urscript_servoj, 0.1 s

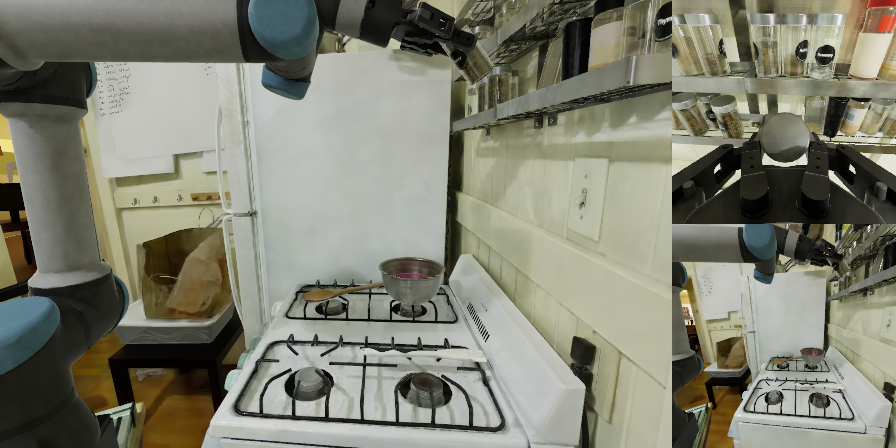R joints -186 -88 90 -161 -96 2, 678 32 588, 91 -21 -35, -22 -97 0, 40. Camera 372 -487 429, 18 96 -21, 98 -19 -4
servoj([-3.2534, -1.5348, 1.5648, -2.8137, -1.6768, 0.0409])
rq_move(134)

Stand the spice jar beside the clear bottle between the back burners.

servoj([-3.2499, -1.5494, 1.5667, -2.8068, -1.6795, 0.0411])
rq_move(254)
